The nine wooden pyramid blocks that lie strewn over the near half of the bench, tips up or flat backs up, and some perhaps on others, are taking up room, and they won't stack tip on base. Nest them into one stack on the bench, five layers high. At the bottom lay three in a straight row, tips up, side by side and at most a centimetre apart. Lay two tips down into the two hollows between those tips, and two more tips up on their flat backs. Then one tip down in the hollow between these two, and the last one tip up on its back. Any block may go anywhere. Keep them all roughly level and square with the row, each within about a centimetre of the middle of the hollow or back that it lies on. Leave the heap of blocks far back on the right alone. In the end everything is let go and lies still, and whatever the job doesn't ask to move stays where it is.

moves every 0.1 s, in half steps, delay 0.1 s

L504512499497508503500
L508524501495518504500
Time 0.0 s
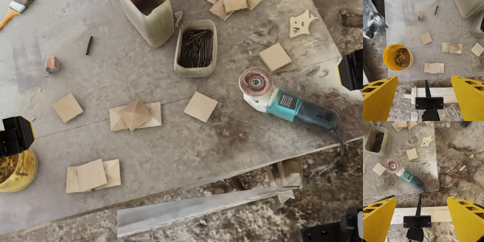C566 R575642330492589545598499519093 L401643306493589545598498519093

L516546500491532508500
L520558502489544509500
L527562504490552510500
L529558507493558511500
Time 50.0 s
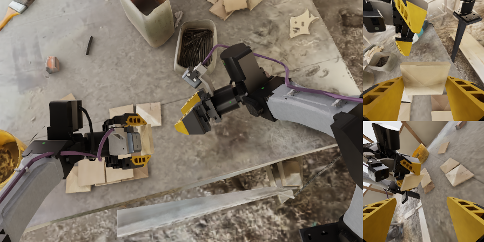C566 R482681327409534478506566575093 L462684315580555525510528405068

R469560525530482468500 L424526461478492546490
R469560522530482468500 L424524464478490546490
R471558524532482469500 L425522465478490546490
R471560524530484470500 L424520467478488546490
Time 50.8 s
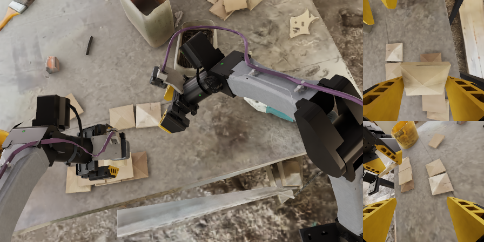C566 R471690336423561483505533594093 L442692311544588519509516402068

R471560528530484468500 L421532469473486546490
R471562528530484468500 L419534468473484546490
R475560526527486470500 L424530469474484544490
R485554517518490475500 L439522472478484533490
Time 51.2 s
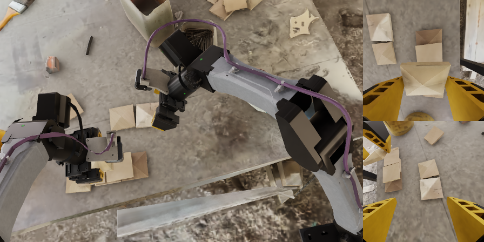C566 R465694341432573490500514599093 L432696309521597512510510401068

R492550512512492480500 L454524475483486524490
R494544512509494482500 L467528478486488514490
R492540512506496485500 L474530477488488510490
R489538509504496486500 L480534478488488507490
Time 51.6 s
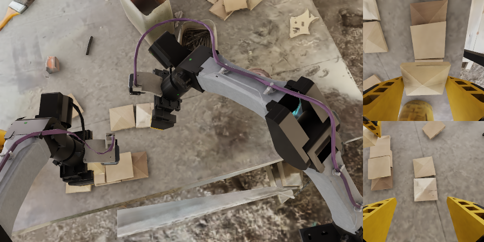C566 R464697344438579495496504600093 L425699308507599508511507401067

R490538503501496489500 L482534478489488506490
R491536502501496489500 L485536479489490506490
R491536502500498490500 L485536479490490503490
R490536503500498490500 L486536480490490503490
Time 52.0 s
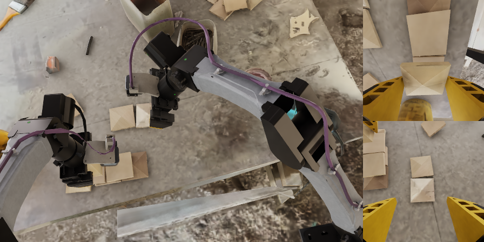C566 R463698345442581498494499600093 L423702308501600505513505401067

R491536502498498491500 L489532480491490502490
R493534501497498493500 L491526479493490501490
R496532498495500494500 L494522479494492499490
R495530497495500494500 L495520481493492498490
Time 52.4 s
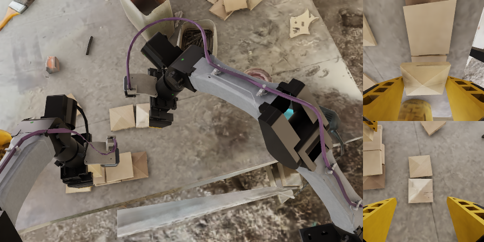C566 R462699346443582499493497600093 L422704308499600504513505401067

R495530497493500495500 L496518480493492498490
R495530497493500495500 L496518480493492498490
R496526495493500495500 L496516483493492498490
R499518496495500497500 L498508488496494498490
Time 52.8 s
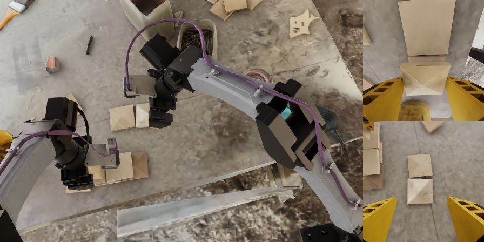C566 R462702346445583498493498600093 L422705306499600502515502401067

R499504496 L499504496
R499496498
R497494500
R497494500
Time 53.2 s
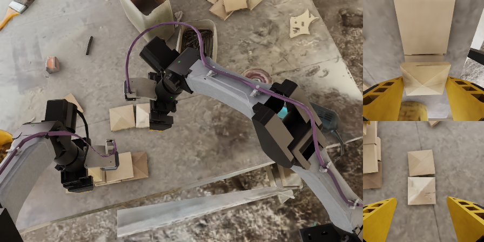C566 R462703345446584497493499600093 L421706305499600502517502401067

R497494500
R497496500
R497496500
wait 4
R483516498 L500510500
R463534496 L498520501
R466550497 L498522501
R479564496 L500518503
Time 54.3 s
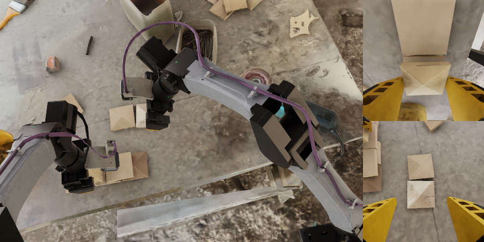C566 R458705345445583497492499600093 L421708304500600501517501402067

R494554502 L499508506
R500542510 L499504506
R505534509 L501502504
R508534506
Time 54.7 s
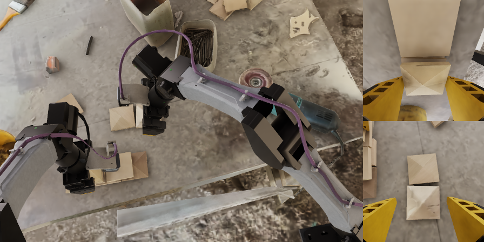C566 R456708344445583496492499600093 L421709305500600502517502402067

R508532506 L500502500
R508530506 L500504500
R508530506
R509532505
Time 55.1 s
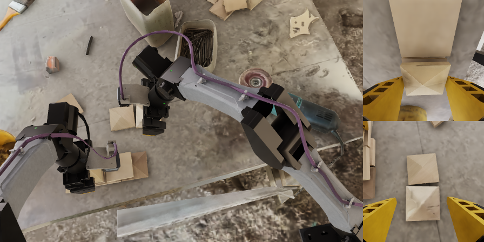C566 R456709344444583497492499600093 L421709305500600502518502402067

R509528505
R508522504
R504510505 L500500500501500502527
R501502504 L500500500501500502527
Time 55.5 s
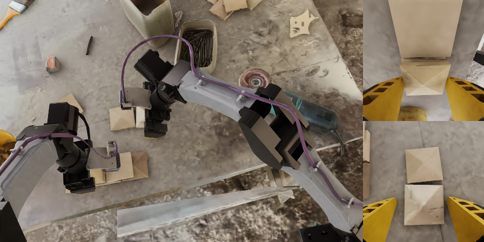C566 R456713344445583496492500600093 L421710305500600502518502402069

R504502505500502500460 L500484500501500502523
R504502502500502500460 L498466501
R504502502500502500460 L500438503
R504504502500502500460 L500412503
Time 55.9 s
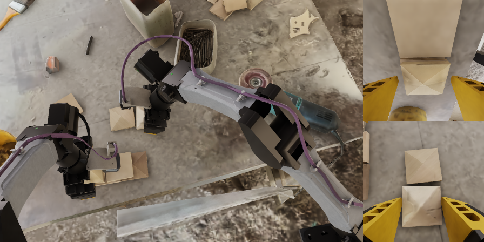C566 R456713344444583496492500600070 L421709305500600500518501402092

R504486502500500500460 L500394503
R506470501502500499460 L499390496
R506446501 L487422513500492500500
R506422501 L475454536498486501500
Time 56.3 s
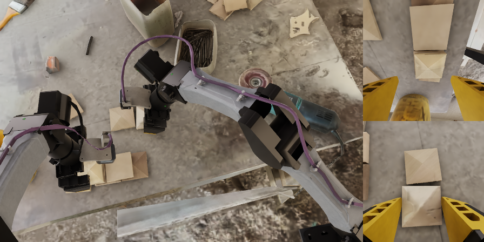C566 R456713344444583496493500600070 L421698308500600504518504402092

R504416502 L473476540497484500500
R500398503 L471496550497482500500
R501394502 L469502556497478500500
R504402499 L471498557500480500500
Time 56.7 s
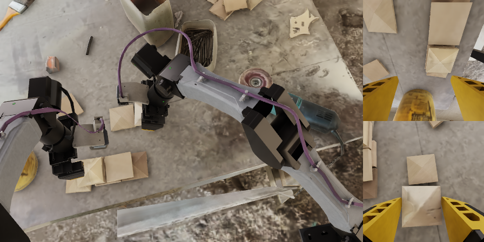C566 R456706345445584496493500600070 L417696315499600504524504403092

R493424469501498502490 L471496560503480500500
R485452440499494498490 L473496558503480500500
R476462416499494498490 L471496565506478501500
R474448426501494502490 L477494547503482500500
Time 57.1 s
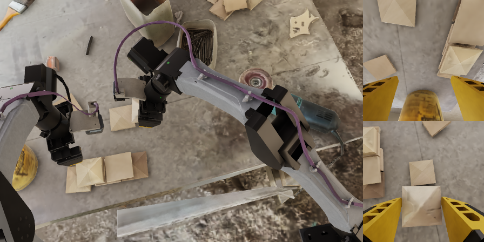C566 R455703343446584495493501600070 L412698325499600504532504405092

R465436422503492507490 L478496546503482500500
R459420433509494514490 L476496553504482502500
R456422427509494514490 L471498565504480502500
R461422446510496515490 L475498546503482500500
